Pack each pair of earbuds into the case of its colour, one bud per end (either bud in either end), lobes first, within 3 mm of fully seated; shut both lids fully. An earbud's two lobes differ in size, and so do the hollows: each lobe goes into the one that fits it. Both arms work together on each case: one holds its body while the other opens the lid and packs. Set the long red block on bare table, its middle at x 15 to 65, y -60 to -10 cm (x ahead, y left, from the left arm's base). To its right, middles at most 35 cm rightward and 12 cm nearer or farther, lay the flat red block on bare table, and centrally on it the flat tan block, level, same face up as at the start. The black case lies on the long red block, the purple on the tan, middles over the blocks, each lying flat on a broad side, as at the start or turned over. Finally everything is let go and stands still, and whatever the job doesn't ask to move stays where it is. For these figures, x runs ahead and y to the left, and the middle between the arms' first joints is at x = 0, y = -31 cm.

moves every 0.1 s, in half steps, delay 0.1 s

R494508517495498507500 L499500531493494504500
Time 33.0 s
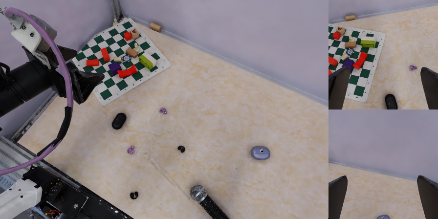C566 R571572249523480595597497476087 L458598322562523575576503435087

R487516535488494516500 L495500560489490509500
R483524551483492523500 L493498586484486511500
R493516541487498521500 L492488576489488509500
R491514537487500521500 L487486571491488509500
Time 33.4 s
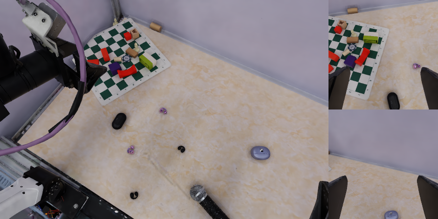C566 R568576255518488598598501482087 L458601330558532575579501438087

R485510534487500521500 L483480564493488508500
R474504540488498523500 L480468582496486509500
R484502532490502519500 L483476569497488506500
R480514534486502519500 L480494566493488508500
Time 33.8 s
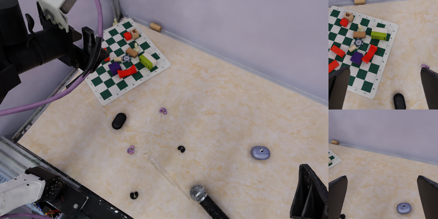C566 R564580262515499599599509486087 L457602342553540575582500443087

R474518535483504519500 L475500566491488509500
R461518545481500520500 L471494583492486511500
R470508533488502516500 L473492570496488509500
R470514528485504515500 L471504567493488508500
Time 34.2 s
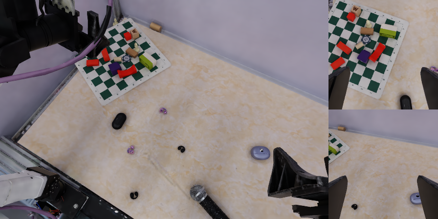C566 R558587270511512599598515488087 L455606352547548574585499447087

R463516528484506513500 L467506564493488508500
R447516536480502513500 L464502580493488508500
R461512529485504511500 L470500565495490507500
R464518525483506507500 L468512561493490508500
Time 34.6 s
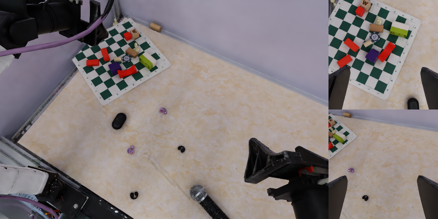C566 R550592275507524597597519489087 L451610362541555573588498452087

R458520519483508507500 L464516559493490508500
R440518524482504505500 L458516572493488508500
R457512522487506505500 L462510560496490509500
R459520516486508503500 L460518556493490508500
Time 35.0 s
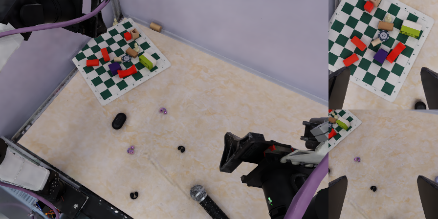C566 R541598279504535594597520489087 L447616371536561570590497456087

R457518513485508502500 L460522555493490508500
R437518515484506500500 L454522565493490508500
R452512513488506500500 L457518554495490507500
R454518507487508498500 L470508533498494505500
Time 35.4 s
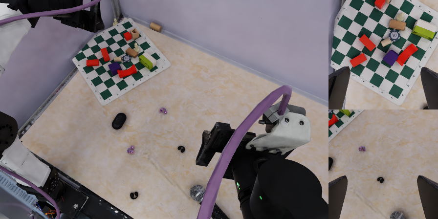C566 R531603282503544590598518488087 L443623380531567568592497461087

R454520503488508495500 L484488511
R437518503487506493500 L492472507508500502500
R451512502493506495500 L493470508508500502500
R456516499492508493500 L493470508508500502500
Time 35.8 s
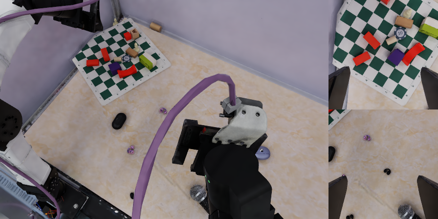C566 R520609283502551586598514489087 L441627381529570566593497462087

R456516495492508490500 L493470508508500502500
R442514495491506489500 L493472508508500502500
R450512496494506490500 L492482507
R464512493495508491500 L492492502
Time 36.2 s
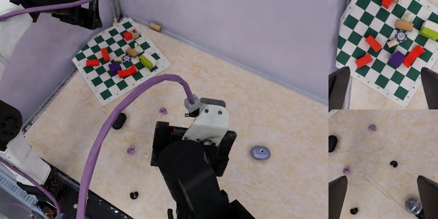C566 R510613282503557582599509491087 L441623382529568568592499462087

R477506492498510492500 L494498501
R477498492501508493500
R477496497502506492500
R484498495502508492500
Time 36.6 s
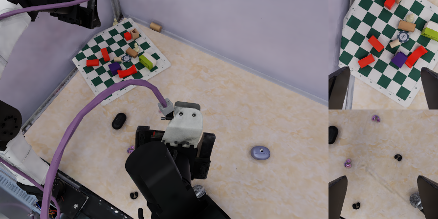C566 R504617280504560580600505491087 L440623383528568568593500462087

R490496499503508494500
R493492499502508495500
R493490499503508496500
R491490500503506496500
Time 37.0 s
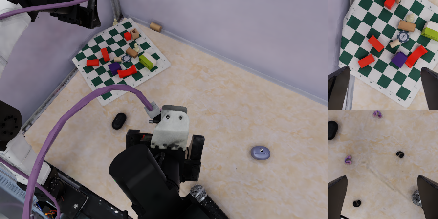C566 R500619279506561579600502491087 L440623383528568568593500462087

R492494498504506495500
R497492499504506495500
R501488502504508495500
R506488503505508497500
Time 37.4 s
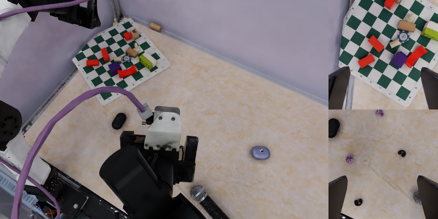C566 R498619279506561579600500492087 L440623383528568568593500462087

R506486503503508498500
R506486503504506500500
R506486503504506500500
R506488503504506500500
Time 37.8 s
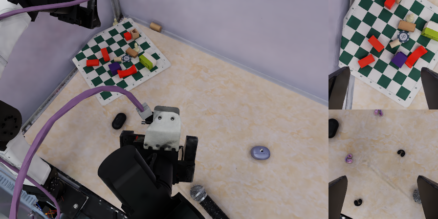C566 R498619279507561579600500491087 L440623383528568568593500462087

R504490503
R503494501
hold
hold
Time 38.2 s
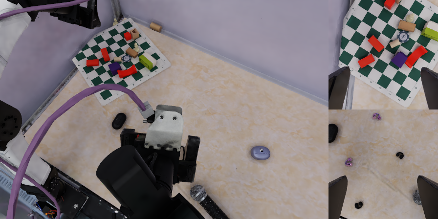C566 R499617279509559580599500489087 L440623383528568568593500462087

R500504500
R500504500
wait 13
R523516512495502498500
R546528525489504497500
R561536532486504496500
R573540537485506497500
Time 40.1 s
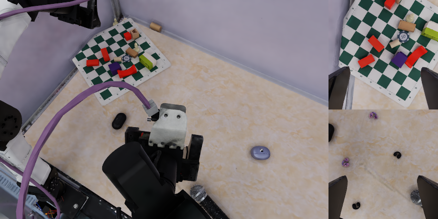C566 R503619281512561578599499486087 L439623383528568568593500462087

R571544533486502499500
R562540529487500501500
R564538528485500502500
R564534528486498503500
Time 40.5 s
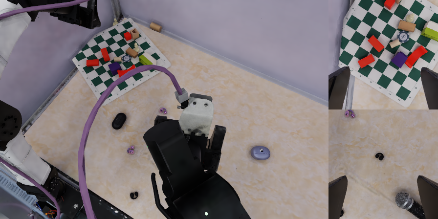C566 R516626285517567572598496480087 L439623383528568568593500462087

R563532527489498504500
R567534522489498504500
R568536519490498506500
R565532519490498506500
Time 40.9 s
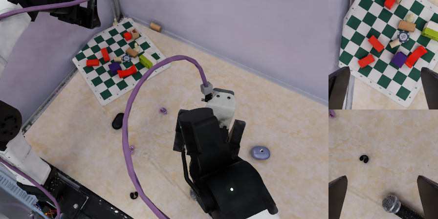C566 R528631289519572566597495477087 L439623383528568568593500462087

R569534517490498508500
R568532515490498508500
R563532511490498508500
R543522511494496506500
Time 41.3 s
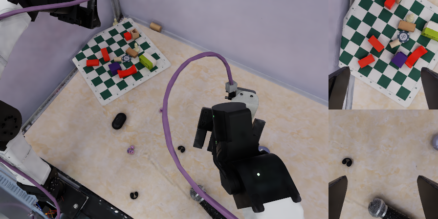C566 R541637290520577561596496473087 L439623383528568568593500462087

R532518508497494506500
R526514506497494506500
R528514505497496506500
R529510507498498505500
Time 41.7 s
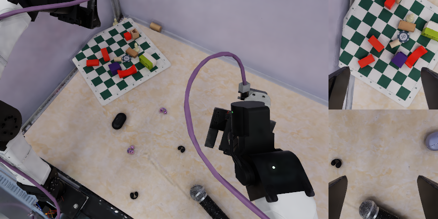C566 R547640290519579558596497473087 L439623383528568568593500462087

R521510504498496505500
R516510505500496504500
R515508506
R515508506500496504500
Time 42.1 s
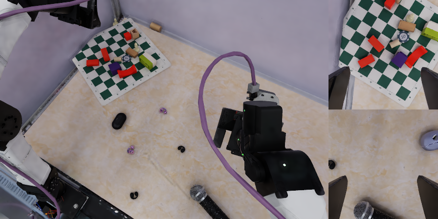C566 R551641290518580556596498472087 L439623383528568568593500462087

R515504506
R513504507
R508504507
R503502505
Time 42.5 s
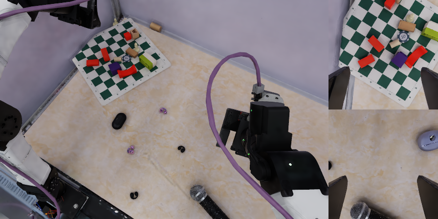C566 R554642290518581556596499471087 L439623383528568568593500462087

R499502507
R499500507
R499500507
R499500507
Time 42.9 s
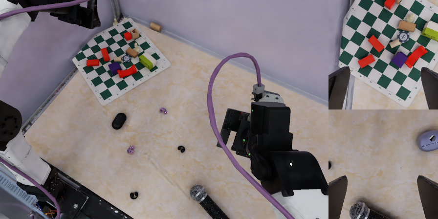C566 R554643290517581556596499472087 L439623383528568568593500462087

R501500506
hold
hold
hold
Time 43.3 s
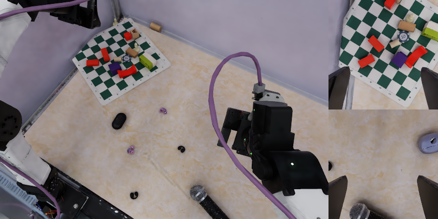C566 R554642291516581557596500473087 L439623383528568568593500462087

hold
hold
hold
L498526513495486498460
L496554525490472499460
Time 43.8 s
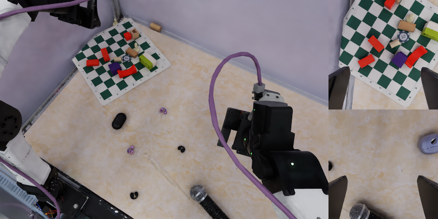C566 R554642291515581557596500473087 L439623383528568568593500462082

L497558527487472498460
L495584537486464499486
L498602538481458499491
L500584532486462499500
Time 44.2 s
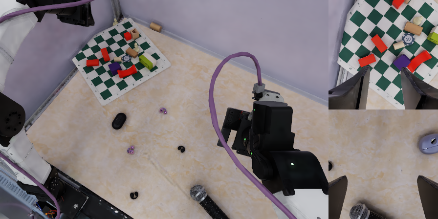C566 R554642291515581557596500473087 L438629386520570569597498474037

L497590531487458498500
L492592532488456500500
L492578527493460499500
L492594527491458500500
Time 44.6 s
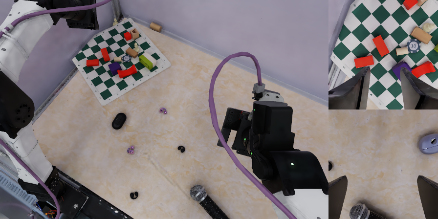C566 R554642291515581557596500473087 L438639390508573567600497492037

L493604524490454503500
L493592520492460502500
L491604517491456505500
L489604513494454506500
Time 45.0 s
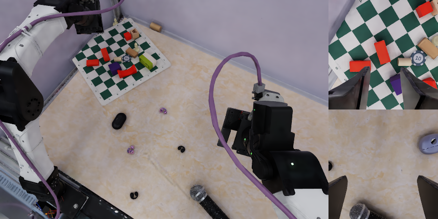C566 R554642291515581557596500473087 L438649394496575566600497509037

L488592511496458505500
L490594506496466505500
L490590499496476505500
L488584495496482505500
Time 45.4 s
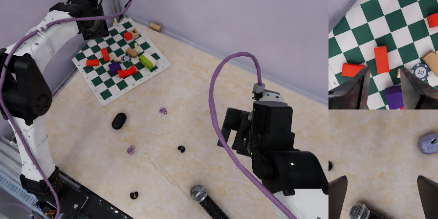C566 R554642291515581557596500473087 L438658397486575565597497524037

L490584490494486506500
L492580490491488505500
L493576488491490505500
L494572485490490506500
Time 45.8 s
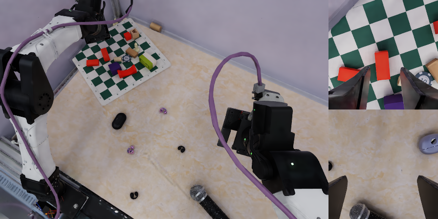C566 R554642291515581557596500473087 L437663398483574565596497529037

L495570482490492506500
L495570482490492506500
L494572481490492506500
L493570479490494506500
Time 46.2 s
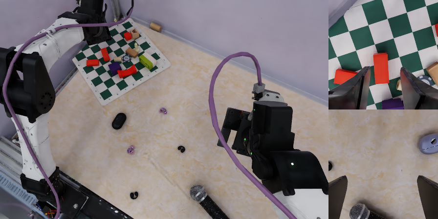C566 R554642291515581557596500473087 L437665399481574565595497531037

L493564479490494506500
L493558479490494506500
L494552481490494506500
L494552481488496507500
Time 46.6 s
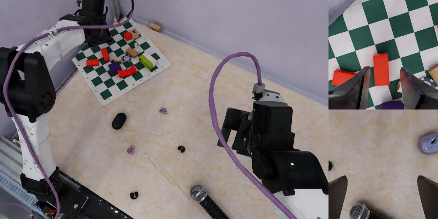C566 R554642291515581557596500473087 L437667399481573565595496532037

L493554479488496507500
L494550481488496507500
L495536482491496505500
L496512493
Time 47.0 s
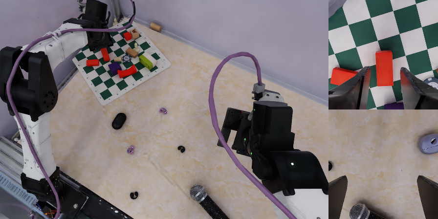C566 R554642291515581557596500473087 L437673397478576562594500533037

L498496497
L497490499
L500490500
L500490500
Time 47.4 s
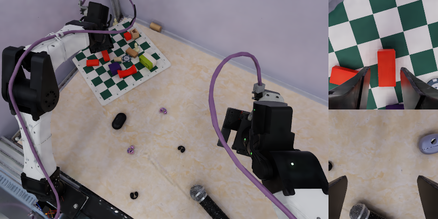C566 R554642291515581557596500473087 L436675396477576561594502534037

L500492500
L500492500
L500492500
L500492500
L500492500
L500492500
L500492500
L501492502
L501492502
L501492502
L501492502
L501492502
L501492502
L498504508502498499500
L494514515503496496500
L494520517503494496500
L496526518503494498500
L497530520
L496536521
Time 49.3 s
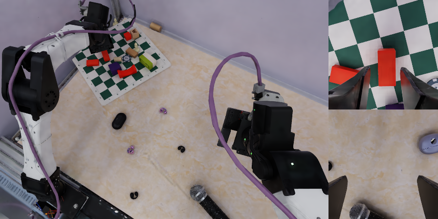C566 R554643291515581557596500473087 L436675396477576561594501535037

L495538519
L494546517
L493552516
L492558514
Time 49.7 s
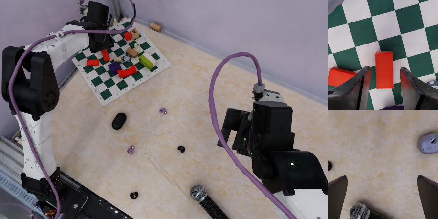C566 R554643291515581557596500473087 L437674398477575562594499535037

L492554511
L491550509
L490546508
L490546508
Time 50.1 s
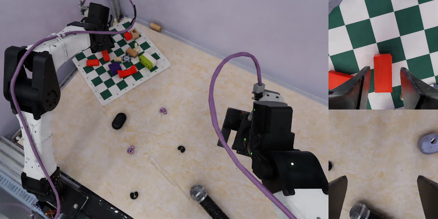C566 R554643291515581557596500473087 L437676398477575562594499535037

L492546507
L491546505
L491542505
L490526503
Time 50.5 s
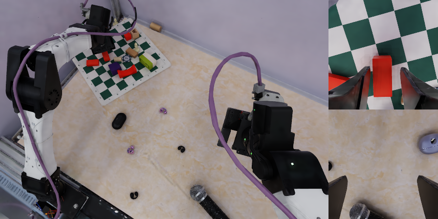C566 R554643291515581557596500473087 L437679399477576561594500535037

L493504504
L497490506
L500490504
L501492502
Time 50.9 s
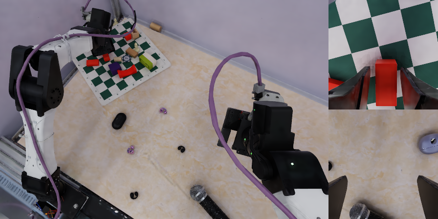C566 R554643291515581557596500473087 L436682399476576560593501537037

L503492501
L503492501
L503492501
L503492501
L503492501
L503492501
L503492501
L503494501
L500494500
L501494502
L503494501
L503494501
L500494500
L503498498
L505502497
L505502497
L503502498
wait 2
L502502499500500500464
L502502499500500500464
L501502497500500500476
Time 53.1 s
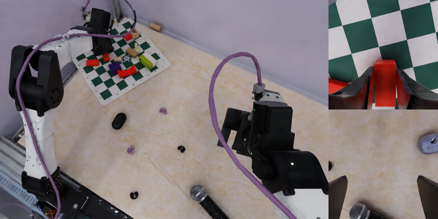C566 R554643291515581557596500473087 L435682399476576561593500537024

L501502497500500500477
L499504498500500500477
L501504497500500500477
L498504497
L501504497
L498504497
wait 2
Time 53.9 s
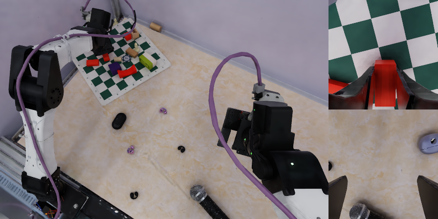C566 R554643291515581557596500473087 L436682399476575561593500537024

L498502497
hold
L500502496
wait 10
L500474500
L499446503
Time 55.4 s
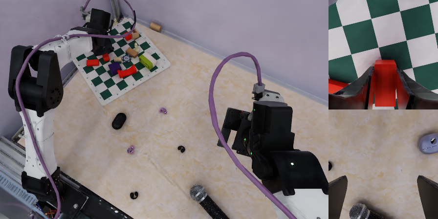C566 R554643291515581557596500473087 L435682399476575561593500537024

L500418504
L503392514
L511372519508502498490
L515366515510502497490
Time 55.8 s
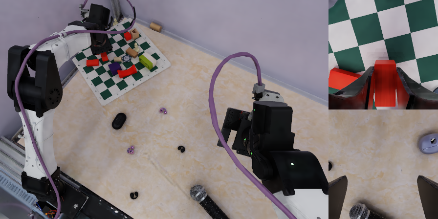C566 R554643291515581557596500473087 L435677397475578557593503537024

L543394503509502495490
L569428492505502497490
L590458484503504496490
L602476482503504496490
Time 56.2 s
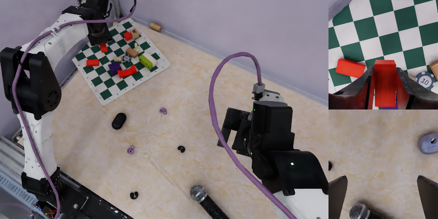C566 R554643291515581557596500473087 L440665396476578558593502536024

L599486484504502495490
L589492487505498497490
L559494499505496497490
L561498498505496497490
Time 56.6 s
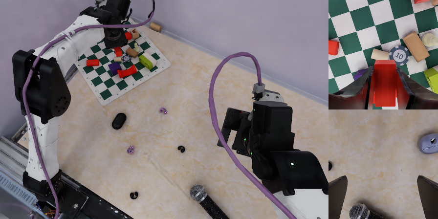C566 R554643291515581557596500473087 L455663390479579558595502532024

L565508493505498497490
L579518486
L562518493
L570522486
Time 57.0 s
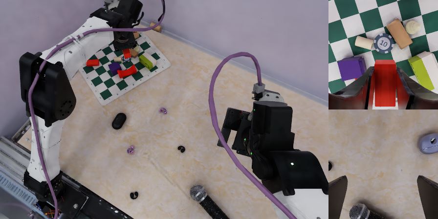C566 R554643291515581557596500473087 L464662386480578559595500532024

L570522486503498501490
L576524480503498501490
L557522491
L565524482
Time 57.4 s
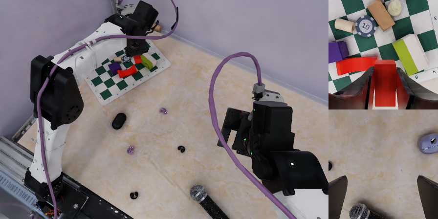C566 R554643291515581557596500473087 L474663381481578559595500531024

L566522479503500501490
L577522473
L557522484
L563522478503500501490
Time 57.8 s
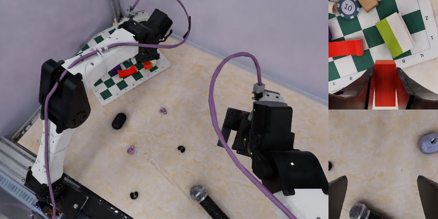C566 R554643291516581557596500473087 L484664375482578560596500529024

L562524472
L570524465504500503490
L555522479
L561524470
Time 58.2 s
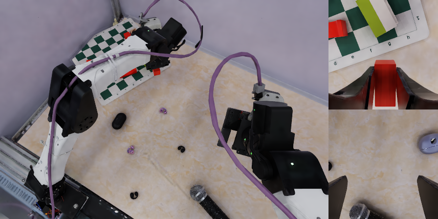C566 R554643291516581557596500473087 L493665369483578560596500527024

L559524467505500502490
L566524458506500503490
L549522473506498503490
L544542476
